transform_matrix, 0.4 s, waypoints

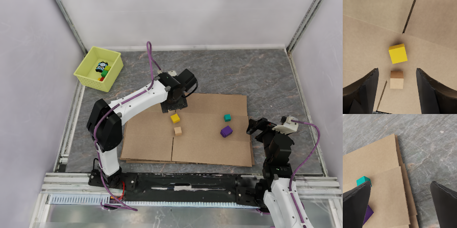R 275 -288 117, 97 -1 -24, -10 -92 -38, 85. L 308 80 129, 39 13 -91, 36 -93 2, 53. Camera -166 -6 977, 46 10 -88, 13 -99 -4
right matrix: 0.221 -0.100 0.970 0.275 -0.390 -0.921 -0.006 -0.288 0.894 -0.377 -0.242 0.117; gripper: 0.085
left matrix: 0.846 0.360 0.393 0.308 0.336 -0.933 0.131 0.080 0.414 0.021 -0.910 0.129; gripper: 0.053

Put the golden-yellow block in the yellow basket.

right matrix: 0.220 -0.099 0.971 0.275 -0.390 -0.921 -0.006 -0.288 0.894 -0.377 -0.241 0.117
left matrix: 0.808 0.424 0.410 0.304 0.368 -0.906 0.211 0.074 0.460 -0.020 -0.887 0.101; gripper: 0.054
